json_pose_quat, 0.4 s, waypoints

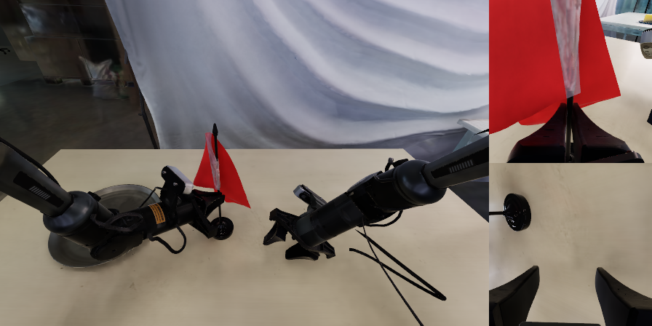R 268 -106 53, 12 57 -81, -16 -79 -59, 58. L 348 33 120, 62 -74 -26, -77 -64 0, 4. Camera -6 -12 484, 80 -3 -60, -2 -100 2
{"right": {"position": [0.268, -0.106, 0.053], "rotation": [0.306, -0.946, 0.097, -0.034], "gripper": 0.058}, "left": {"position": [0.348, 0.033, 0.120], "rotation": [0.259, 0.718, -0.337, 0.552], "gripper": 0.004}}

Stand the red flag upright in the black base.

{"right": {"rotation": [0.306, -0.946, 0.096, -0.034], "gripper": 0.059}, "left": {"position": [0.346, 0.032, 0.117], "rotation": [0.260, 0.719, -0.339, 0.548], "gripper": 0.000}}
